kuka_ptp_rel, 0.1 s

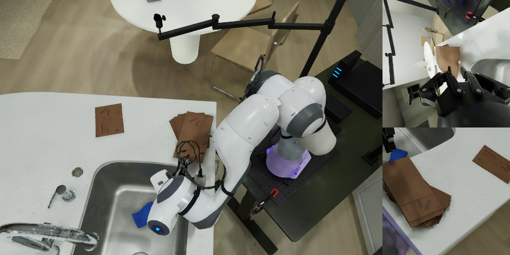R joints -7 22 5 -108 -38 80 60, 421 -189 67, -67 -56 -50, 38 31 -87, 35. Camera 681 196 1039, -33 -44 -84, -81 59 1

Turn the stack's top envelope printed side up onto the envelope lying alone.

; hold
